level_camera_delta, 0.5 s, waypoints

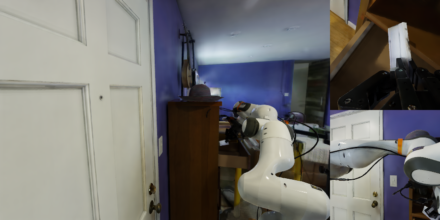R 485 429 1250, -58 81 8, -30 -31 90, 12. Camera 101, 0 13 99, 100 3 0

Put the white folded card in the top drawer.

R526590493486531494489
